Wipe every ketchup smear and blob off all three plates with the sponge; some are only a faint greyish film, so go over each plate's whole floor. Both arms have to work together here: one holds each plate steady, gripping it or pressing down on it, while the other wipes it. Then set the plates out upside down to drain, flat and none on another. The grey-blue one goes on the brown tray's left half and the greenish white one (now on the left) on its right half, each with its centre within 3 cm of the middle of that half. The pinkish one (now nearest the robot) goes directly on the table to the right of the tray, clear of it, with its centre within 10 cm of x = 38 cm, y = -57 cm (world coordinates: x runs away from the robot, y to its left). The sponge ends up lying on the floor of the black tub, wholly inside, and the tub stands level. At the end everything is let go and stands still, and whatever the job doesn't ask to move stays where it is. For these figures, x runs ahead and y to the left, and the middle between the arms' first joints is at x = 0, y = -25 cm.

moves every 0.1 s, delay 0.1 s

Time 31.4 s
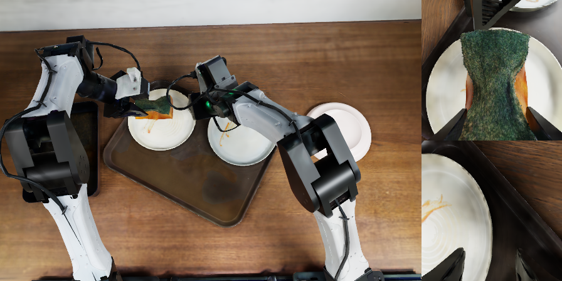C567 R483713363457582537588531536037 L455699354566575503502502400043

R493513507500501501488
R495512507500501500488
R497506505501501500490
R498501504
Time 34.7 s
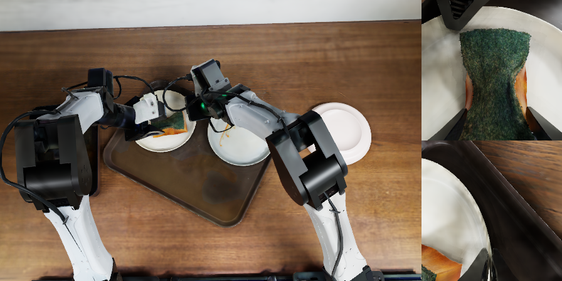C567 R481718364456582536588532535004 L464717352567573516520503402043

L479515526495487503500
L470514519497489503500
L465516502497489504500
L466518490498489504500
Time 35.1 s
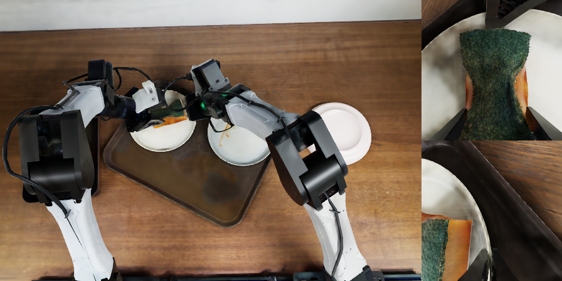C567 R481718365456582536588532535004 L459717359565573522531502405043

L480520473496489504500
L490520461494488505500
L505520461492487505500
L517520464491487505500
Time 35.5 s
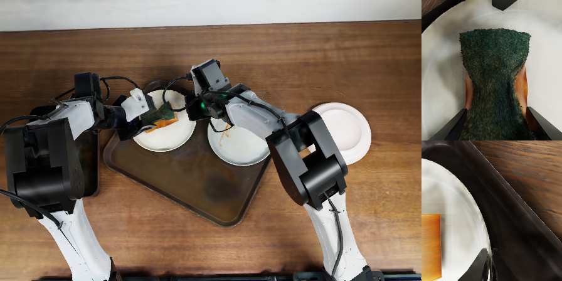C567 R481718365456582536588532535004 L456717352562571533540507409043

L523520480490488504500
L529520493489491502500
L518519510490492501500
L508517521492493501500
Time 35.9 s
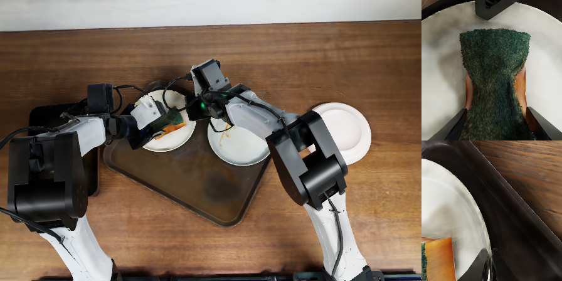C567 R481718365456582536588532535004 L464717350559572536548504412043

L491516527495494501500
L480514528497496503500
L480515506496498503500
L480515488496498504500
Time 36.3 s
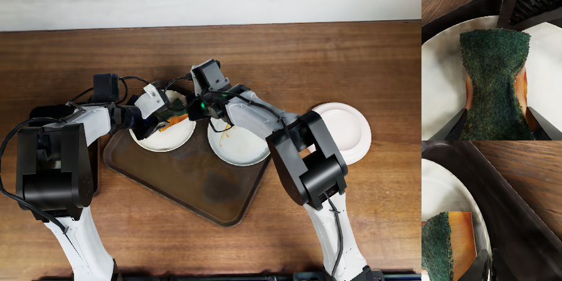C567 R481718365456582536588532535004 L463717357559572536551500414043

L487501483497498504500
L493486482498499504500
L495466487498500504500
L495449493501502502500
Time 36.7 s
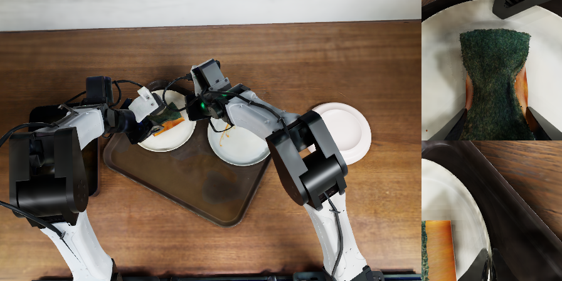C567 R481718365456582536588532535004 L460714350558576531553495415043

L483441494505502502500
L469438495508502502500
L467451497509501502500
L472463504510501502500
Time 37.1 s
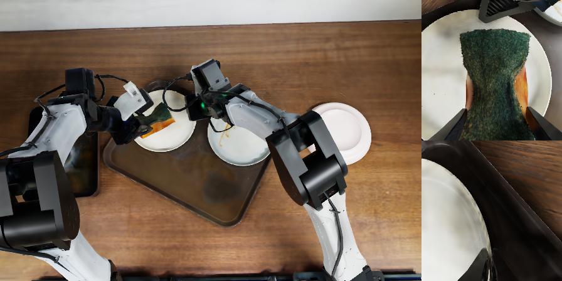C567 R481718365456582536588532535004 L452698344556577531554494416043

L485478506508502502500
L494486507506503501500
L498488507506503501500
L499489508505502500500
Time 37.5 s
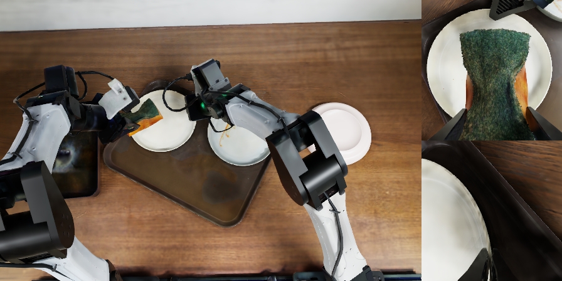C567 R481718365456582536588532535004 L449695344555577532554497416043

L499489508505502500500
L499489508505501500500
L499491506504501500500
L499494504
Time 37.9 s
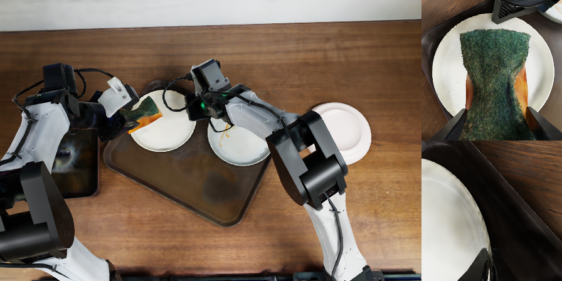C567 R481718365456582536588532535004 L449693345556576534553499415043

L499496503
L500498501
hold
hold
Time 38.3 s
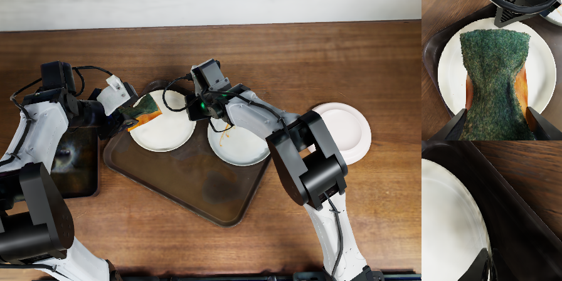C567 R481718365456582536588532535004 L449692346556575535552501415043

R500500500500500500518
R500501500500500500518
R500496501501500500511
R500492501
R502486498501500501512
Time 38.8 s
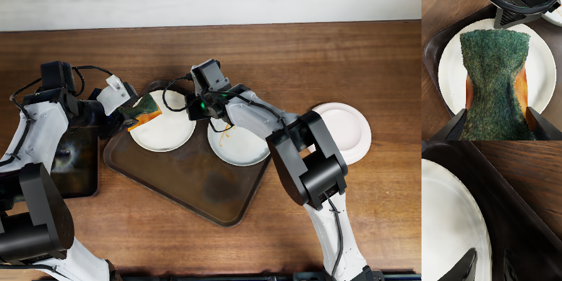C567 R481718365456582536588532535021 L449692346556575535552501415043

R505480496500500500512
R508472494500500500510 L498503501499498501500
R510466494500500500505 L496505501498497502500
R516457491501499499500 L511506500496492506500
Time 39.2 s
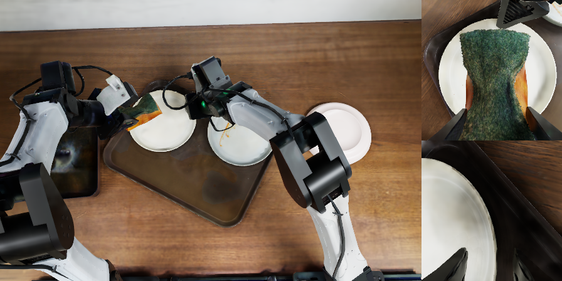C567 R482712363457583535588531535037 L449692346556575535553501415043

R523452490500498498500 L526507499494488510500
R545458487496496492500 L549507493494484510500
R563468484492493487500 L560510489495480508500
R573476488490491487500 L562513486496477504500
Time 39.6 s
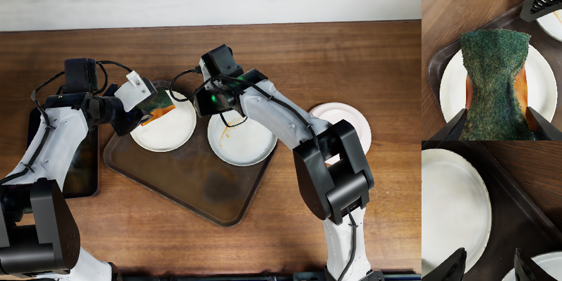C567 R496701356466590526591525533037 L465689347547577543557510419043

R573477492491490489500 L561515486498475501500
R572478495491489492500 L560517486499474496500
R572479496491488495500 L560519487500474493500
R569486501492490498500 L556522485500477490500
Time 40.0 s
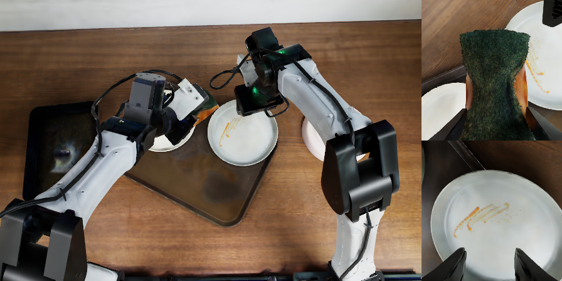C567 R523696351477597507592519535037 L492688344545571555568512428043

R566496505492491500500 L554526483499479488500
R537516505495494501500 L539533481495485492500
R511535504497496501500 L526542480491491497500
R495535498496497501500 L506538487492492501500
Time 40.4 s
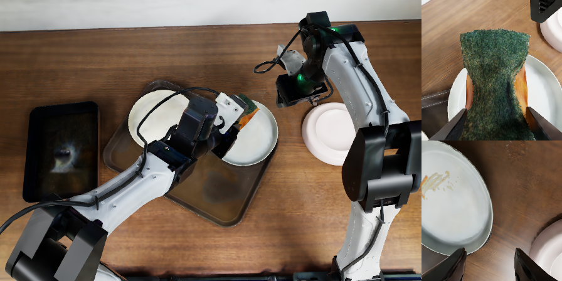C567 R541694355478597506591518537037 L511690338550562560575503434043

R493528489492498501500 L497529493494493503500
R495520490493498501500 L493524497495494504500
R495517491494499501500 L493522498496495504500
R495517491494499501500 L493522497497496505500
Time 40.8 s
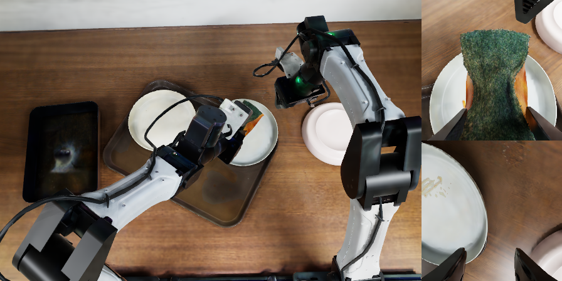C567 R540697355478598504591519537037 L512692337550562560576501436043

R495517491494499501500 L493522497497496505500
R496515492495499501500 L494519497497497504500
R497510495496499501500 L496511499498498502500
R498504498 L498504500
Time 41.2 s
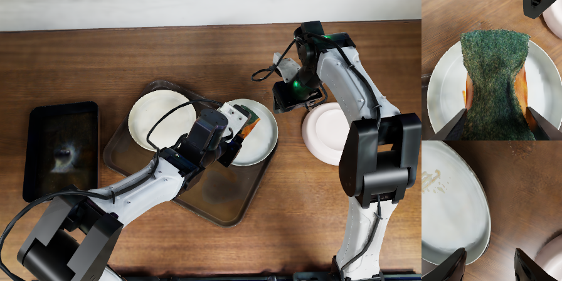C567 R539701353477597499590521537037 L511697337546566560578502438043

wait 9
R501499501
R497508502
R494517502501500500500
R493525500
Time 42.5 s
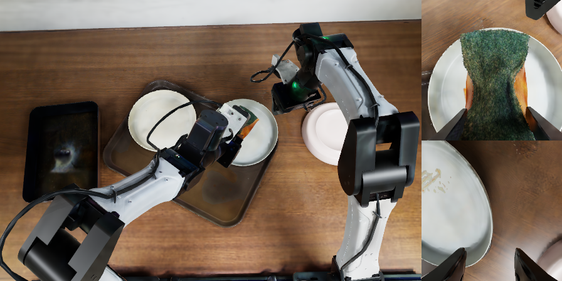C567 R538702354477597501590521538037 L510697337545566560579502438043

R495530494
R497529493497502499496
R498526494497502499500
R499521495497502499488
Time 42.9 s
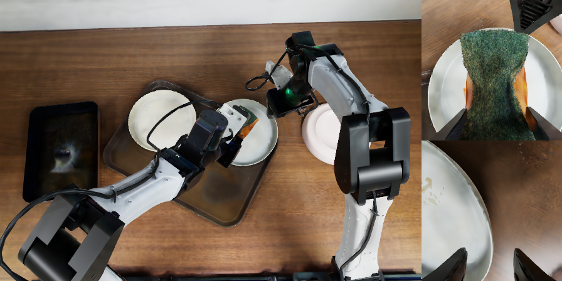C567 R536710354477597500589521540034 L510697337545566560579502438043

R500518495497502499488
R501512495497503499491
R501508496498503499500
R501506497498503499500
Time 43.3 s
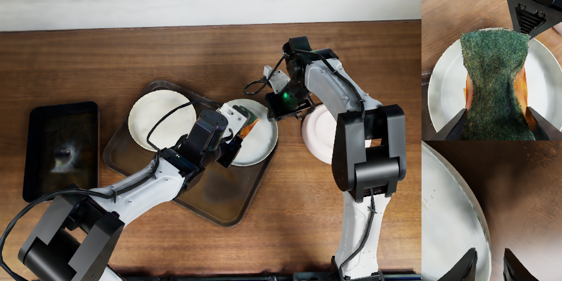C567 R536713353477597499589522539020 L510697337545566560579502438043

R501506497
R501506497
R501505497
R501505497
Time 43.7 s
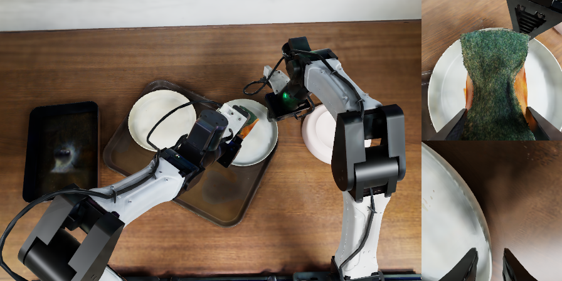C567 R536714353477597499590522538020 L510697337545566560579502438043

R501504498 L501499501501500500500
R501502499 L502497502502500499500
R501501500500500499494 L506513508
R501500500501500499494 L510530513
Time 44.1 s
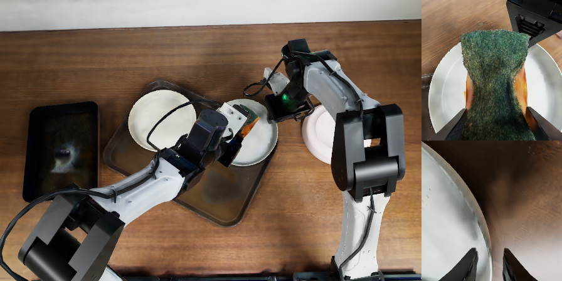C567 R536714352477597498590522537017 L512696338547563562579502438043

R501500500501499499490 L508545510
R501500500500499499492 L506545508
R501498501501499500494 L504534505
R501498501501500500495 L502530502498501501500
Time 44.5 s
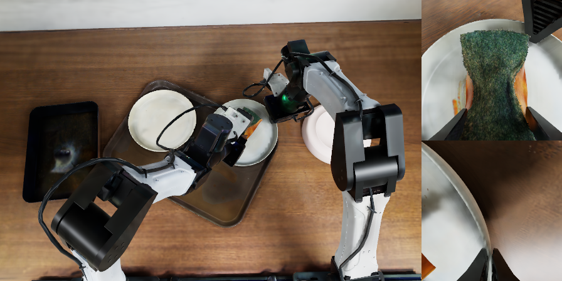C567 R536715352477597498590522537004 L514711342546564561579502439043

R501498501 L502523507
R501498501 L503517514500502500500
R501498501500500500504 L496512516499503500500
L484515515497504502500
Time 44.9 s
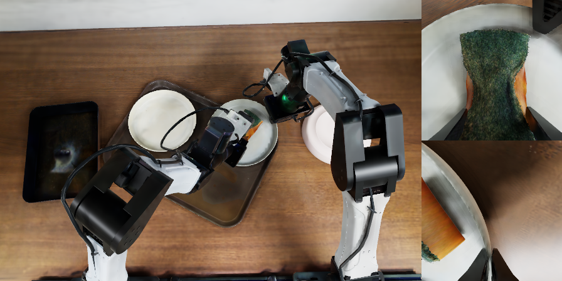C567 R535715352477597498590522537004 L516715344548563562578501438043

R501498501 L478514501497504503500
L476513490499504504500
L484519472498506506500
L493524459495510507500
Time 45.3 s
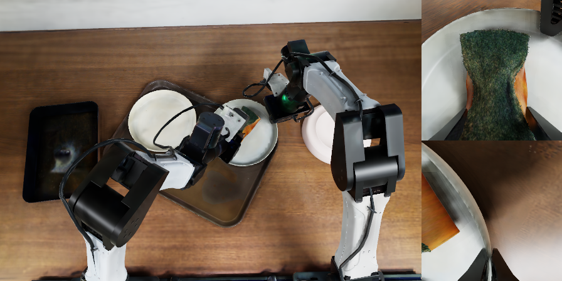C567 R535715352477597498590522536004 L512715344552561560575502434043

R501498502 L514519466495515507500
R500499502 L531515474496520506500
R500498502 L535510488497524505500
R500498502 L533508498497527503500
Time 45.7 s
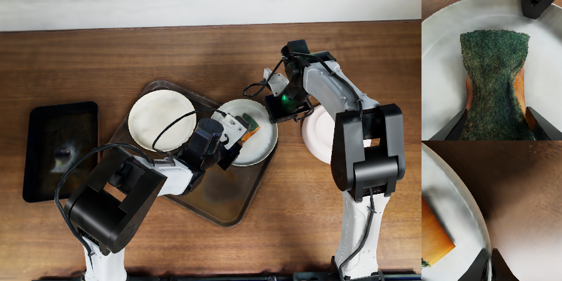C567 R535715352477597498590522536004 L516716341554563556568506427043

R499499502 L520509508497529502500
R499499502 L509508514498530502500
R500499502 L495508515500530502500
L483508516503528502500
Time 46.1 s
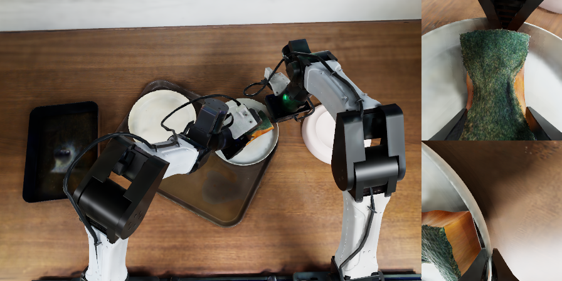C567 R536715353477597498591522536004 L520715345566565537546504411043

L473508514505524503500
L465508513506521504500
L467511496506519506500
L474515477505520506500
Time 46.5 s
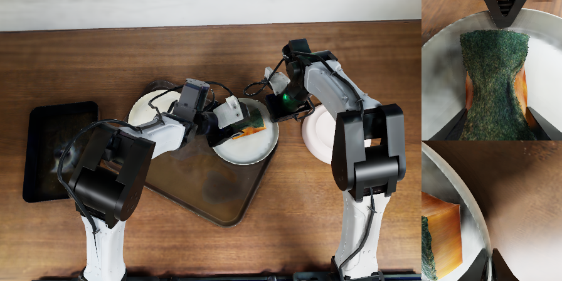C567 R536715353477597498591522536004 L512715348573565523524507403043

L491514472504521506500
L500513472504521506500
L512513473502519506500
L519513474501518506500
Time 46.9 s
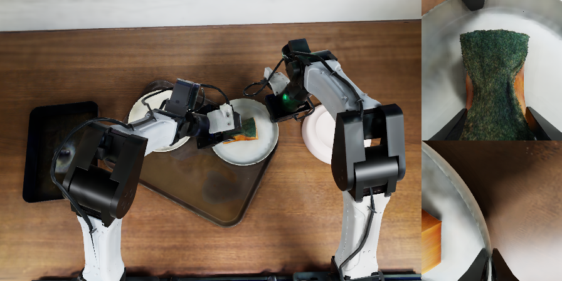C567 R536715352477597498590522537004 L510716343573567514507513401043

L525509490500517505500
L527506507499517504500
L515506524500513502500
L505506534503510501500
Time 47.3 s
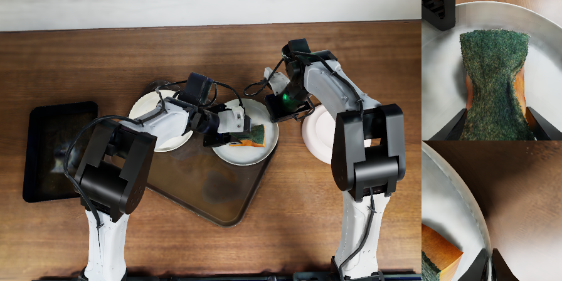C567 R536715352477597498590522537004 L517715343572569500491509401043

L490508522504506502500
L480509509504503503500
L477501493501500504500
L478493481498500505500
